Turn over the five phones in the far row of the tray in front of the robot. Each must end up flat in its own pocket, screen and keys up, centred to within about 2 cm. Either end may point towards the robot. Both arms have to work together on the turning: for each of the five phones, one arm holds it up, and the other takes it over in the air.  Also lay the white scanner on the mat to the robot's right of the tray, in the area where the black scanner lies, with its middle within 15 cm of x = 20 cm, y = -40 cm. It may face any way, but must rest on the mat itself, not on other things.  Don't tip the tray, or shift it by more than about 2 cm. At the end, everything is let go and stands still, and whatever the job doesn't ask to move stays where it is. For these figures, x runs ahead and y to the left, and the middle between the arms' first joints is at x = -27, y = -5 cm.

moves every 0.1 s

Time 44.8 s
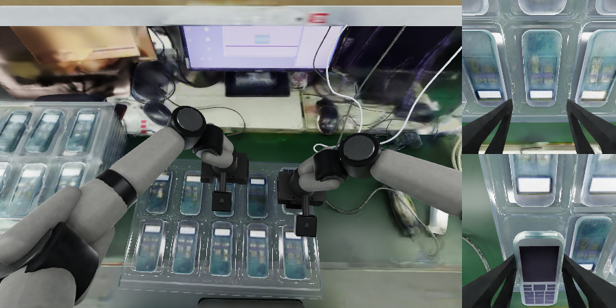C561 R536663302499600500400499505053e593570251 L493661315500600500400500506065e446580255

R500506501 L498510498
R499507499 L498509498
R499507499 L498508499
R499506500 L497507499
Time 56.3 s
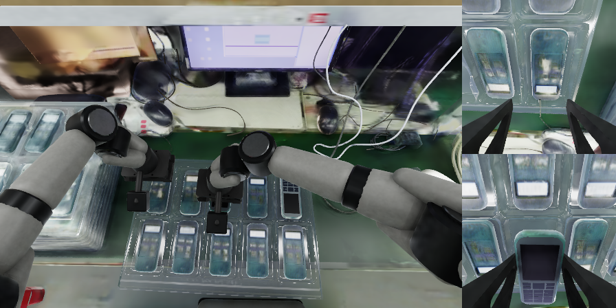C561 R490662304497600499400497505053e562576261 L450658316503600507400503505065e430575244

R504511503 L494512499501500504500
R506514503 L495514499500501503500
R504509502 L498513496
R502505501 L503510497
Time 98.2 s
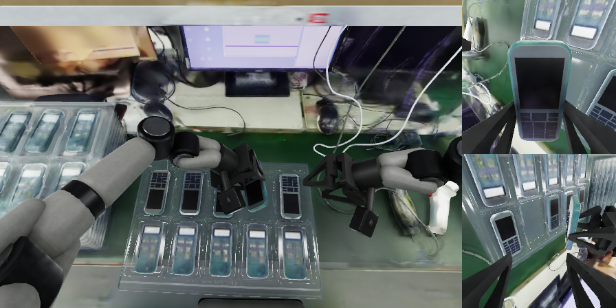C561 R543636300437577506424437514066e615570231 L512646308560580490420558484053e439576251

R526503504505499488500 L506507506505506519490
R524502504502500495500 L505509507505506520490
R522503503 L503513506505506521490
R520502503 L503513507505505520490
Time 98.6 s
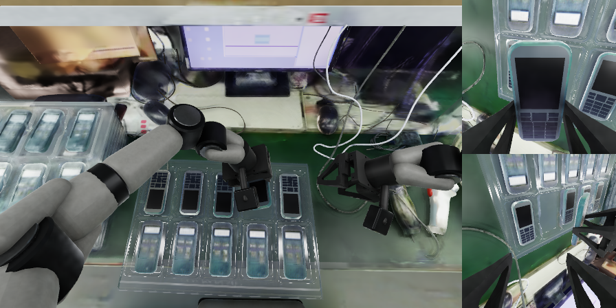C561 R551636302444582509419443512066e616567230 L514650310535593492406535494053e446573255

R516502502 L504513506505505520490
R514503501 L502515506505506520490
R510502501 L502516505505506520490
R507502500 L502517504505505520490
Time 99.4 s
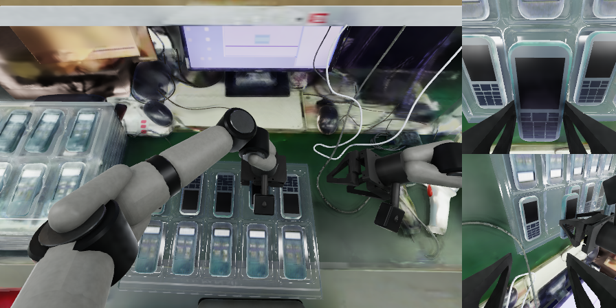C561 R555636302444582509419443512066e616567229 L515661313499600500400499506053e459574260

R502501499 L497509499
L501507500
L500508500
L499507500
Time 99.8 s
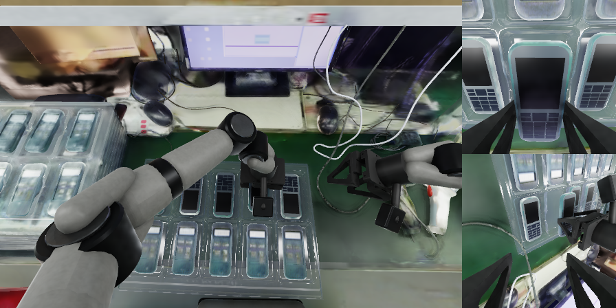C561 R556636302444582509419443512066e616567229 L515663312498600500400498506053e460576260

L499506501
L500506501
L500505501
L500503501
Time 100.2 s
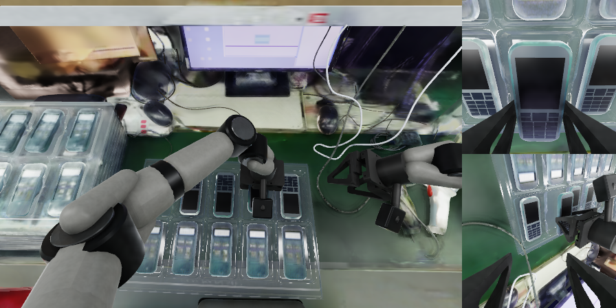C561 R556636302444582509419443512066e616567229 L515665312498600500400498506053e460577260

hold
hold
hold
hold
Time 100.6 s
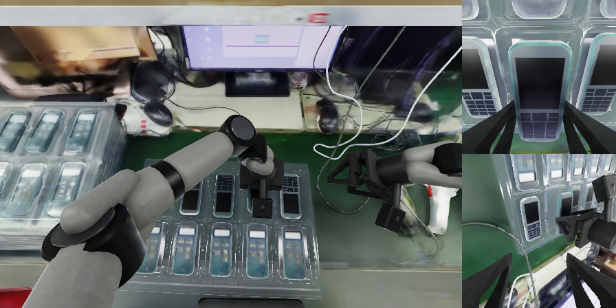C561 R556636302444582509419443512066e616567229 L514665313499600500400499506053e461577260

hold
hold
L500505499
L501510499
L501515498
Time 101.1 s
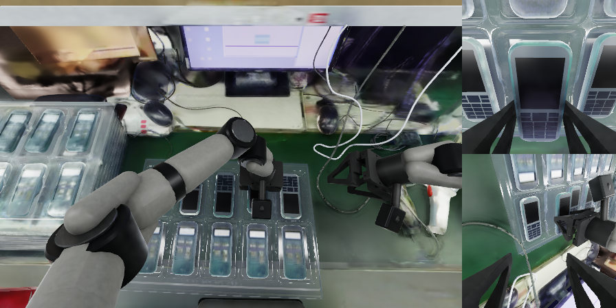C561 R556636302444582509419443512066e616567229 L514668312498600500400498506053e461578260

L501516499
L501513499
L501511499
L502508499
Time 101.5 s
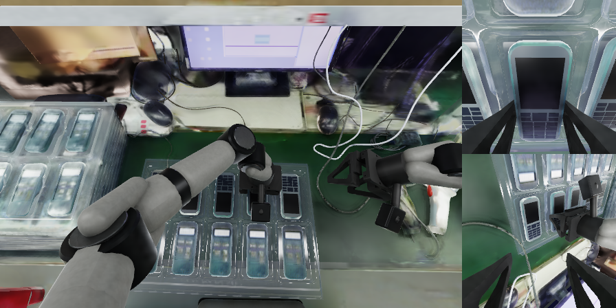C561 R556636302444582509419443512066e616567229 L514673312499600500400499506053e463581260

L501506499
L501503500500500500514
L500501500500500500512
L501500500500500500510
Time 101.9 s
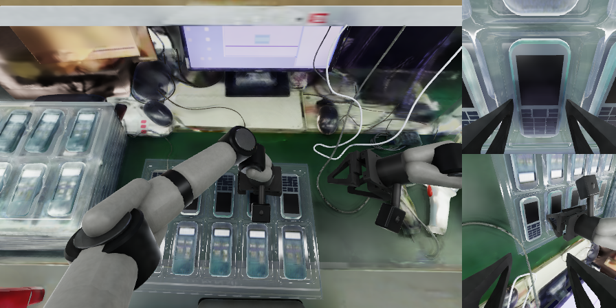C561 R556636302444582509419443512066e616567229 L515674312499600500400499506063e464582260

hold
hold
hold
L500493500
L499486500
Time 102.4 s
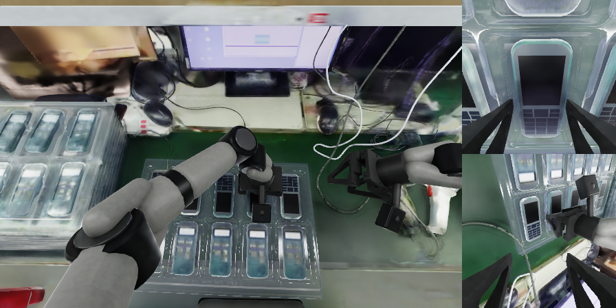C561 R556636302444582509419443512066e616567229 L515673312499600500400499506064e463581260

L499476498
L495469499
L490467498
L487468497
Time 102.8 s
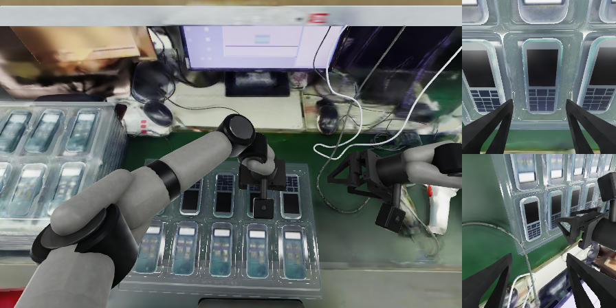C561 R556636302444582509419443512066e616567229 L515661311501600500400501506064e458575260

L485470496
L486473496
L489478496
L491481497
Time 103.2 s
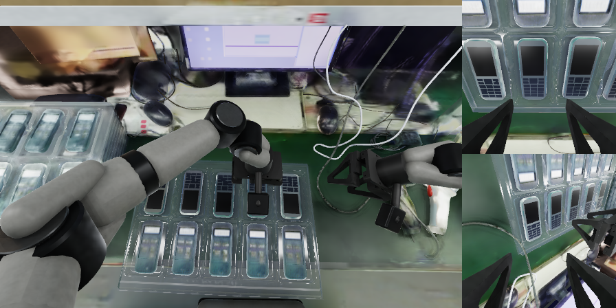C561 R556636302444582509419443512066e616567229 L511651311500600500400500506064e452568259

L495490497
L497497498
L498501497
L498501497
L498501496
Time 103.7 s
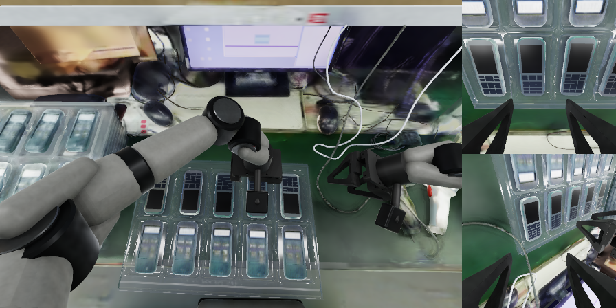C561 R556636302444582509419443512066e616567229 L511649311500600500400500506064e452567258

L498501496
L499500498
hold
hold
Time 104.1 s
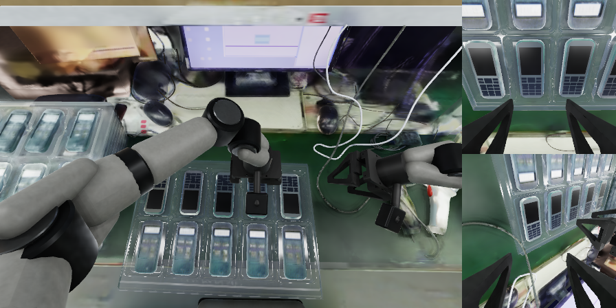C561 R556636302444582509419443512066e616567229 L510650310499600500400499506064e451567258

hold
hold
hold
hold
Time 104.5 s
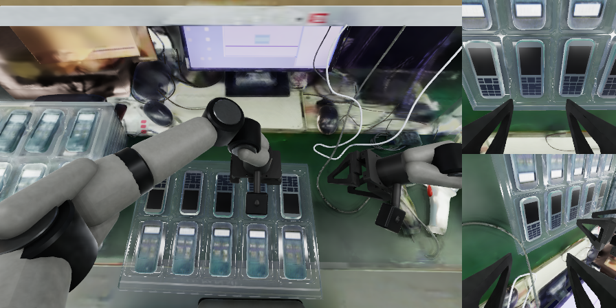C561 R556636302444582509419443512066e616567229 L510650310499600500400499506064e451567258

hold
hold
hold
hold
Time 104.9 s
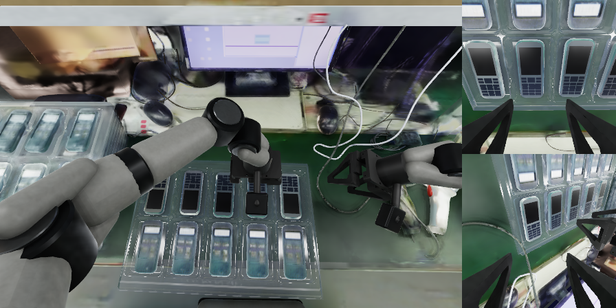C561 R556636302444582509419443512066e616567229 L510650310499600500400499506064e451567258

hold
hold
hold
hold
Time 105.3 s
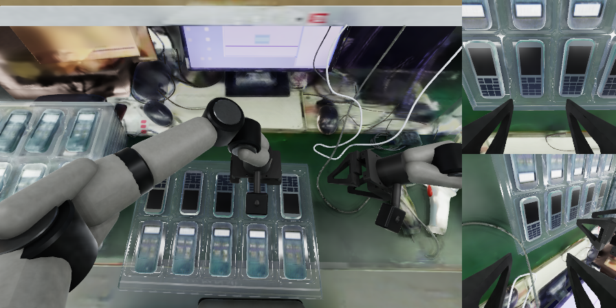C561 R556636302444582509419443512066e616567229 L510650310499600500400499506064e451567258

done
